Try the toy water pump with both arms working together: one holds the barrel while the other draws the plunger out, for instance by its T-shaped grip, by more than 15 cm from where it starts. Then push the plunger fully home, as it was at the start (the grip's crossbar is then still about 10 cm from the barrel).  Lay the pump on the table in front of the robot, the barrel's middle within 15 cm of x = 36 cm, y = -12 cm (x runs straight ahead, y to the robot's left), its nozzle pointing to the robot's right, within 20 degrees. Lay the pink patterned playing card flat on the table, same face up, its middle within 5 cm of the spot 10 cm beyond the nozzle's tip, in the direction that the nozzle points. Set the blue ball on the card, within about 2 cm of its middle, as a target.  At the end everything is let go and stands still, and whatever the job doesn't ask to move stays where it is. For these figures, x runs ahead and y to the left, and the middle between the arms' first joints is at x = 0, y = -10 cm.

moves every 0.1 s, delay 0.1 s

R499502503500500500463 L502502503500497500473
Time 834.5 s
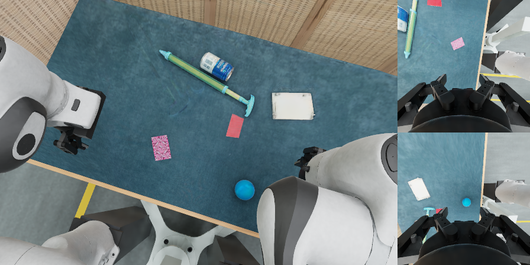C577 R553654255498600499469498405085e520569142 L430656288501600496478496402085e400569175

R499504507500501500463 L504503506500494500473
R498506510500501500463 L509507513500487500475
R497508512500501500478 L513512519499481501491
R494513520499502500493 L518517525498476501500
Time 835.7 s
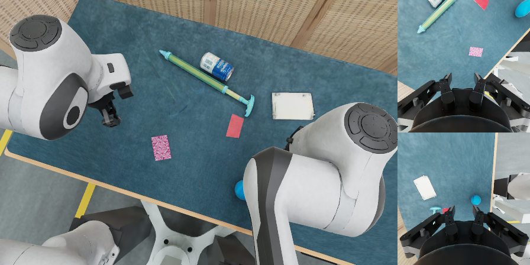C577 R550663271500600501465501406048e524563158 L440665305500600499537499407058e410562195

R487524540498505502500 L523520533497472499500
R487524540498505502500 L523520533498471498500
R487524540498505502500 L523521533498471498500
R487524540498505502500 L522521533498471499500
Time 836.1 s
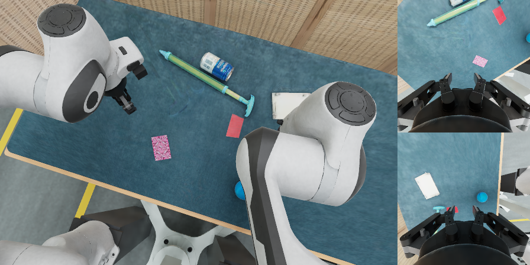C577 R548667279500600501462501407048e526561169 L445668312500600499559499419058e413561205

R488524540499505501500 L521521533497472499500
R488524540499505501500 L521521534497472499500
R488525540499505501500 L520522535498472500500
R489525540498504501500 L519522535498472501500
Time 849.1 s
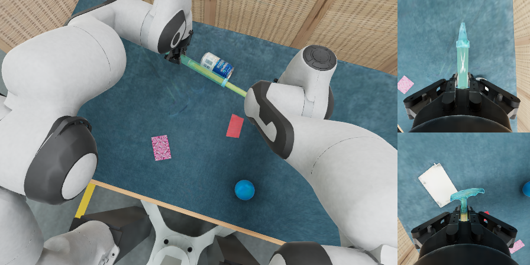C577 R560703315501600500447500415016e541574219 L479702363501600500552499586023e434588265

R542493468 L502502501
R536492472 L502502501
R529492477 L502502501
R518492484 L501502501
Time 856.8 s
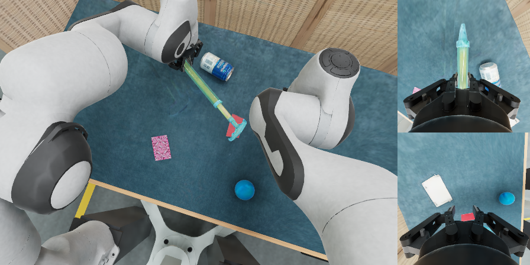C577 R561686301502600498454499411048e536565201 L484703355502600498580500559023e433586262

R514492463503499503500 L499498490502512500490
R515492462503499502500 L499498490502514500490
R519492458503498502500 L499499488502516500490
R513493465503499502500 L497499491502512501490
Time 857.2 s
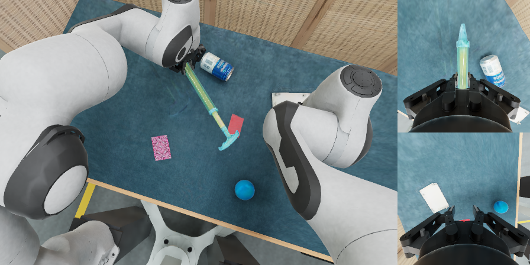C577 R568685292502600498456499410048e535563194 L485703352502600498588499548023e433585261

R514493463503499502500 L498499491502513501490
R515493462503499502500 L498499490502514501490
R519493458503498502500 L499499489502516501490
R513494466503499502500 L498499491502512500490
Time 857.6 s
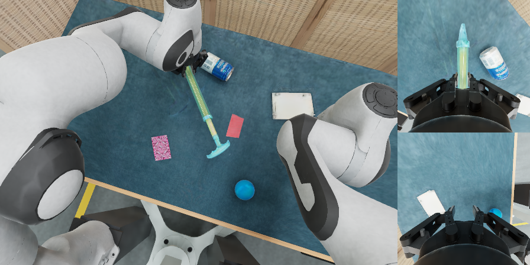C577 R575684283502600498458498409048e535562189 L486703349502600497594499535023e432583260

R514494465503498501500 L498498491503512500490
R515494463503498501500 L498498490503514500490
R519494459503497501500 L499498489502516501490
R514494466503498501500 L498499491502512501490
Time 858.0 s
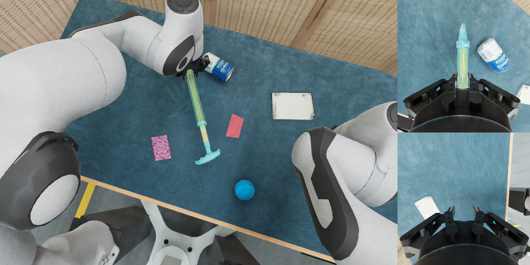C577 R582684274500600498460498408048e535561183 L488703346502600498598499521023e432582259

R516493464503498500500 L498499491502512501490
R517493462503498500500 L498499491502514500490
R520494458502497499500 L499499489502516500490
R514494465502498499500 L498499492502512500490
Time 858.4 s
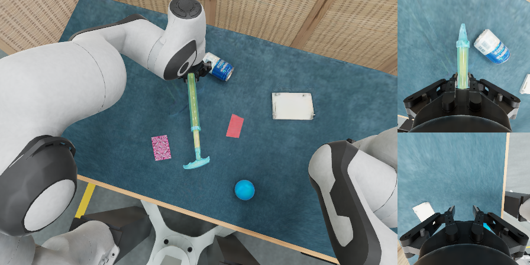C577 R590683265500600499461499408048e534561179 L489703343502600497600498508023e431581258

R514494464502497499500 L498498491503512501490
R515494463502497500500 L498498491503514501490
R519494458502496500500 L499498489503516500490
R513495466502497500500 L498498492502512500490
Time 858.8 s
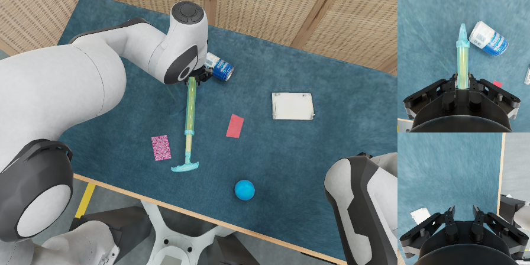C577 R597682256500600499464499407048e533561174 L490703340502600497600498494023e431580257

R513495464 L498499491502513500490
R513494463501497500500 L498499491502514501490
R517494459501497500500 L499499490502516501490
R511494467 L498499492502512500490
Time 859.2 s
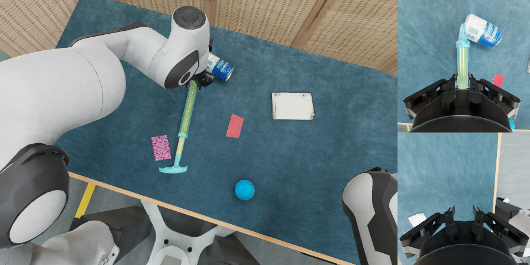C577 R605682247500600499466499406048e533561171 L491703337501600497598498479023e431579255

R512494466502497500500 L499498491503513500490
R512494465502497500500 L499498491503515500490
R513495463501497500500 L499498490503516500490
R512495465501497501500 L500498486502519500490
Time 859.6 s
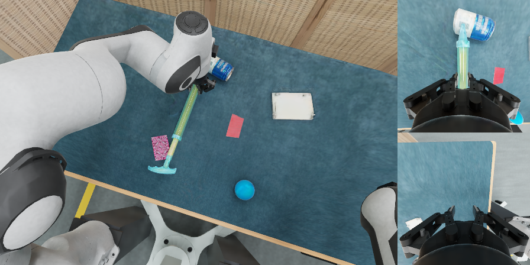C577 R611681239501600500467500405048e533561169 L493703334501600497595498467023e430578254

R509495470501497501500 L501498484502522500490
R502495480 L501499482502525501490
R497495489 L501499482503526500490
R493495494 L502498482503526500490
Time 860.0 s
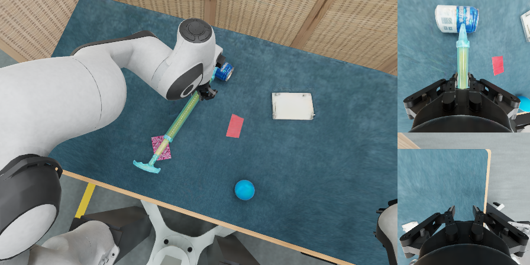C577 R617681230500600500469500405048e533561167 L495703329501600496583497445023e430577253

R492495496 L502498482503526500490
R492495496 L501498482503526500490
R492495496 L501498482503527500490
R492495497 L501498482503527500490
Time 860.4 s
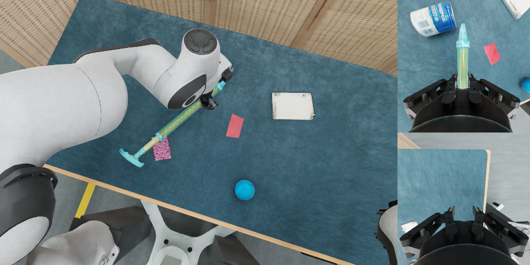C577 R617681230500600499470499405048e533562166 L498703322501600496565497424023e429575250

R493497498 L501498483503527500490
R495499498 L501498483503526500490
R497501499 L502498483503526500490
R499502499 L502498483503526500490
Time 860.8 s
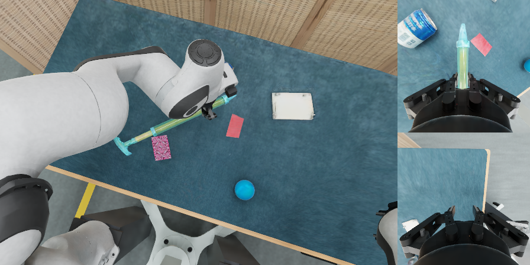C577 R615679229500600500470500404048e531562164 L500703316500600496541496409023e429574248

R501502500 L502498483503526500490
R502501500 L502499483503527500490
R503501501 L502499484503527500490
R503501501 L502501484502526500490
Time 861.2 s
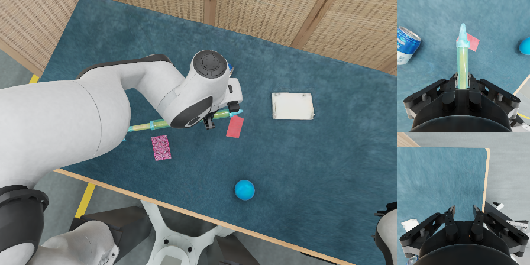C577 R615679229500600500470500404048e531562163 L503703309500600496514496401023e429573246

R502501501 L502503484502526500490
R502501501 L502506484503526500490
R502501501 L503509485503527499490
R502501501 L503516485503526499490
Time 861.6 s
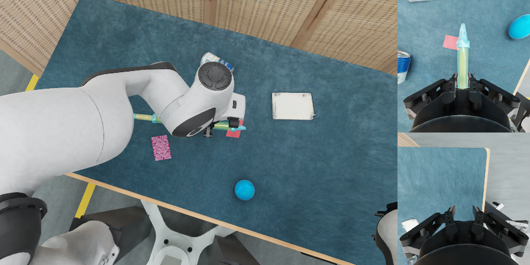C577 R615679229500600500470500404048e531562163 L505704303499600496486496401023e429572245

R502501501 L504523485502526499490
R502501501 L504531489502520499490
R502501501 L505536493501515499490
L507537496500510499490
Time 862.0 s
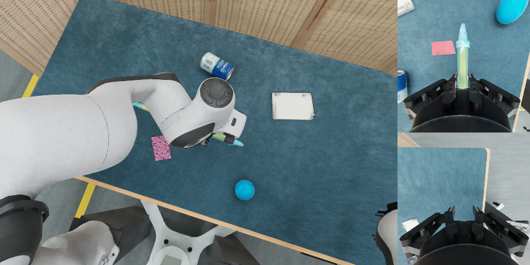C577 R615679229500600501470501404048e531562163 L505709298498600499462498407023e430573246

L508534499500507499490
L507530502500504499490
L506526504
L506521505
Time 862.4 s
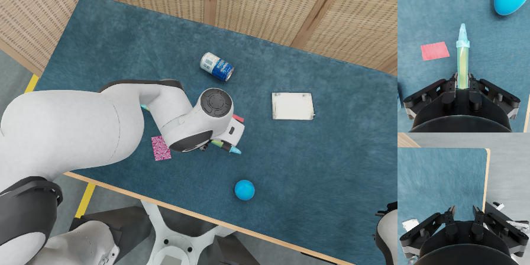C577 R615679229500600501470501404048e531562163 L505716296498600498456498410023e431576250

L506519506
L507518505
L507516505501500499490
L507516505
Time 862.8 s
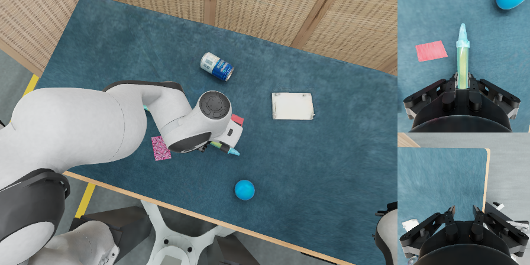C577 R615679229500600501470501404048e531562164 L504720295498600498454497411023e432577252

L506516505
L506514505
L506512505
L507510505
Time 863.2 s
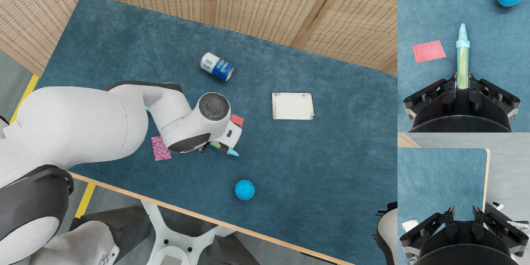C577 R615680229500600500470500405048e531562164 L504722295498600498454497411023e433578253

L507509505
L507509506
L506508505
L506507504
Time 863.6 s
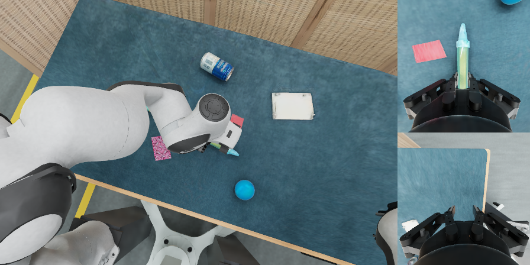C577 R616680229500600500470500405048e531562164 L505723296498600499454498411023e434579254

L504504503
L502501502
hold
L499498500
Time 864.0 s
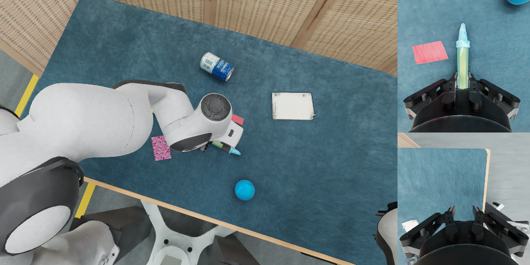C577 R616680229500600500470500405048e531562164 L506725296499600499455498411023e435581256

L499498500
L498498499
L499498499
L498498499
L498498499
L498498499
L498498499
L498498499
L498498499
L498498499
L498498499
L498498499
L498498499
L498498499
L498498499500500500527
L498498499500500500527
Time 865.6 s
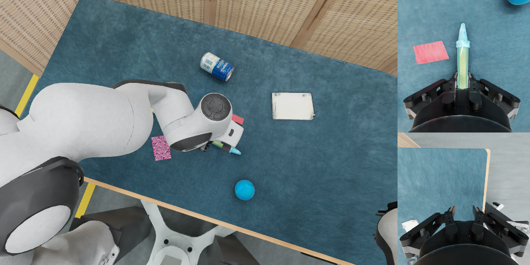C577 R615680229500600500470500404048e531562164 L506725297499600499455498411023e435581256

L499499499500500500527
L499499499500500500517
hold
hold
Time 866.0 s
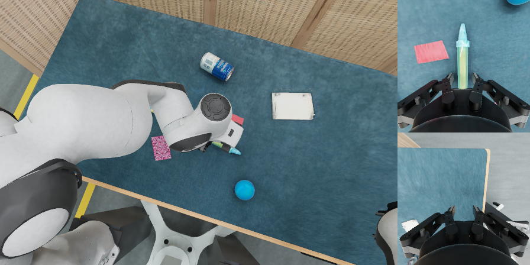C577 R615680229500600500470500404048e531562164 L506724297499600499455499411050e434580255

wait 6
L500493500
L499485500500501500500
L492471499500505500500
L483459497499510500500
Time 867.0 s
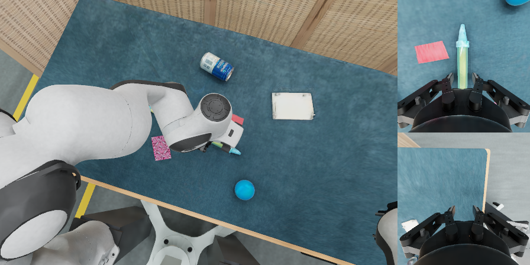C577 R615680229500600500470500404048e531562164 L506723297499600500454499411050e434579254

L469460494499517500500
L457466493499522501500
L449479490500525501520
L448489488499527501520
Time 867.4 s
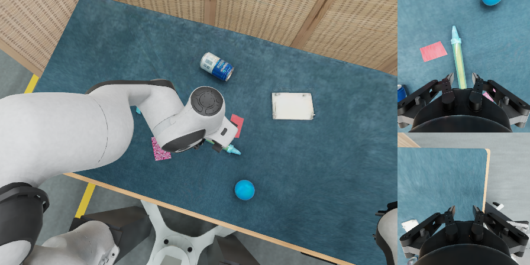C577 R615680229500600500470500404048e531562164 L500713296499600500441499420051e428573247

L450495487499527500518
L454497488499528499505
L456498490500528499500
L456497491501528499500
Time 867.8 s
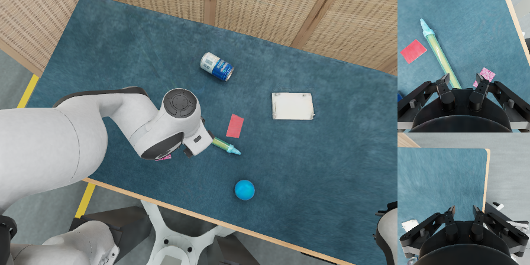C577 R615680229500600500470500404048e531562164 L484712293497600499421497439070e423568239

L457500492501528498500
L457502493501527498500
L470501495501519499500
L478509497501515499500
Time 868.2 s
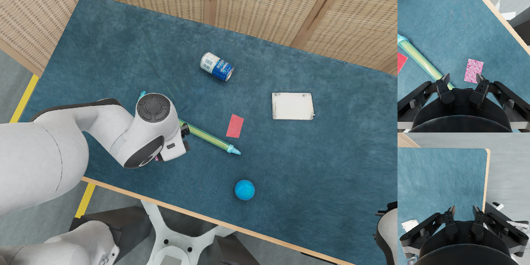C577 R615680229500600500470500404048e531562164 L471713290498600499407498462070e420565233

L487514498501513499500
L490518500501512498500
L492518501500510498500
L496520502499507498500
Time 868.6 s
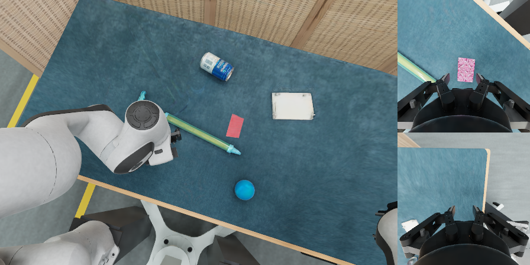C577 R615680229500600500470500404048e531562164 L465716289496600501404497473070e419565233

L500521502498506497500
L504521501498504497500
L507520500498502497500
L508519499498502497500
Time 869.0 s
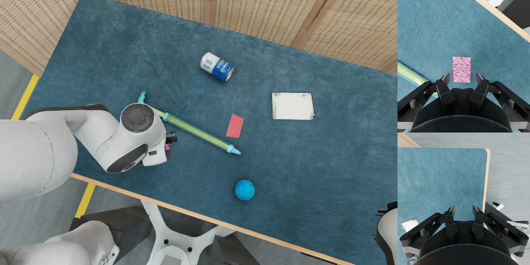C577 R615680229500600500470500404048e531562164 L461719289496600502403497478070e418566236

L509517500498501498500
L509516500
L508515501
L509513502
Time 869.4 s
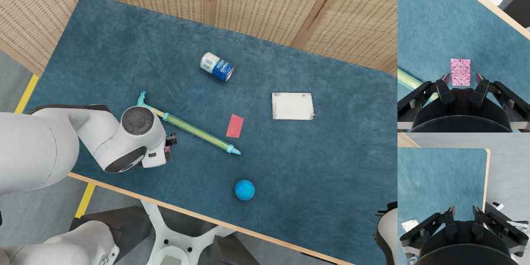C577 R615680229500600500470500404048e531562164 L461722288497600501402497479070e418567239

L509511503
L509509504
L509508504
L509508505
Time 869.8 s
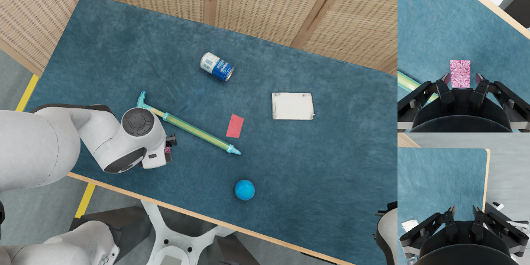C577 R615680229500600500470500404048e531562164 L461723287497600501402497479070e418568241

L509507504
L507506504
L505504503
L502502502
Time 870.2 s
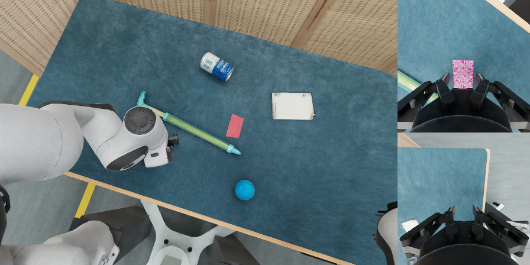C577 R615680229500600500470500404048e531562164 L463725288498600500402498479070e418569244

hold
L499498500
L499497499
L499497499
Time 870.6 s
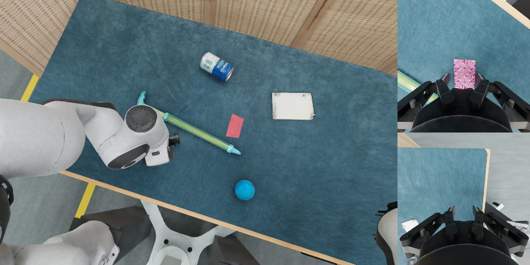C577 R615680229500600500470500404048e531562164 L464726289499600499402499479070e418570246

L498497500
L498497500
L498497500
L498497500
L498497500
L498497500
L498497500
L498497500
L498497499
L498498498
L498499497
L498500497
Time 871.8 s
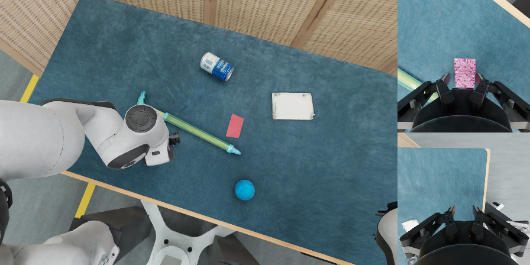C577 R615679229500600500470500404048e531562164 L464725289499600500402499479070e418570245

L499500497
hold
hold
hold
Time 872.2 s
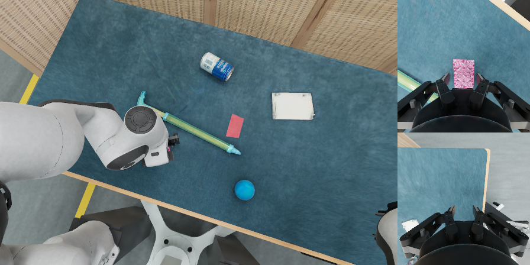C577 R615679229500600500470500404048e531562164 L463725288498600500402498479070e418570244

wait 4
L498501499
L497501498
L496501497
L495501496
L495500497
L496500499
L497500500
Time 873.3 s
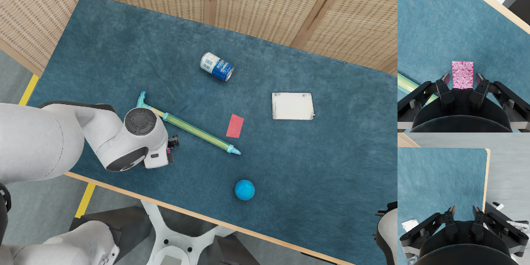C577 R615680229500600500470500404048e531562164 L463725287498600500402498479070e418569244

L498500501
hold
hold
hold
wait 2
